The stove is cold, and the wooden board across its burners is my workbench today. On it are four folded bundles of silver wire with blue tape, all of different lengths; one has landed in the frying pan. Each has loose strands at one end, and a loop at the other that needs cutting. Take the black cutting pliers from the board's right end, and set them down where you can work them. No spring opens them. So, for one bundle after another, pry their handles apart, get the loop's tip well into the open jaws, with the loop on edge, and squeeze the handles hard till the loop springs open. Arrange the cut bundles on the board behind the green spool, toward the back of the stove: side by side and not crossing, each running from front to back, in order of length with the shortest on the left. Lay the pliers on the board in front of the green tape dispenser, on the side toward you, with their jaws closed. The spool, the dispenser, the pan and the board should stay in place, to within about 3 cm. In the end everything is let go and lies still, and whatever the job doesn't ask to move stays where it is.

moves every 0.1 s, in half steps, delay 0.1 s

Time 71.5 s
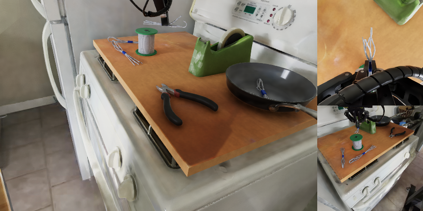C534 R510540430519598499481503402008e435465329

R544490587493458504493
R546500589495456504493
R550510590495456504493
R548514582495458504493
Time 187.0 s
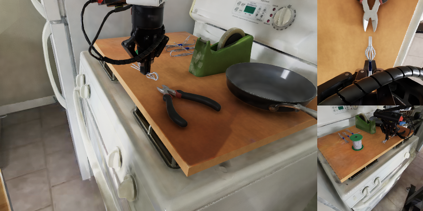C534 R494562382498600502421499439008e417452302

R506516507495508495493
R509514508495506495493
R509510508495504495493
R509504508495504495493
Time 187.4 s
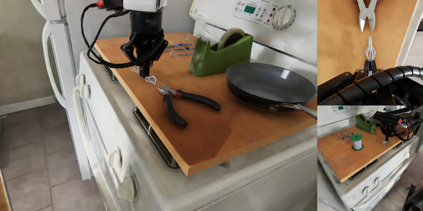C534 R494565382498600502419500441008e417452302

R509500508495502495493
R509498508495502495493
R509498508495502495493
R509498508495502495493
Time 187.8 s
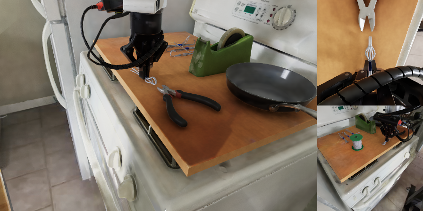C534 R493565382499600501419500441008e417452302

R510498506
R511498503
R511498501
R508498498
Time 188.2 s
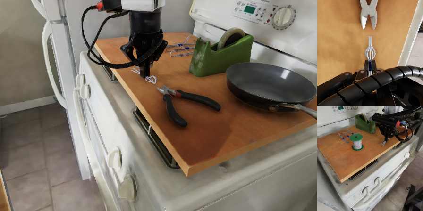C534 R494565383501600500419500442008e418452303

hold
hold
R495498497
R495498497
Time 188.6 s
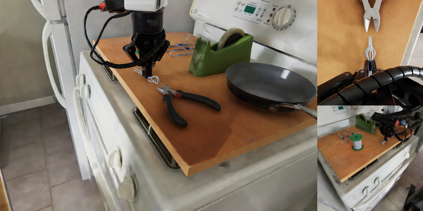C534 R495565383501600500419500442008e418452304

R495498497
R495498497
R497498497
R497498497
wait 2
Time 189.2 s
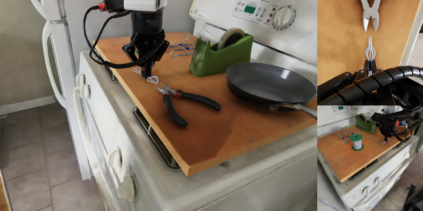C534 R495565383500600499419500442008e418452304

hold
R501498498
R503498495500502500493
R506498490
R507498488
R510498485
R512500482
R508500485
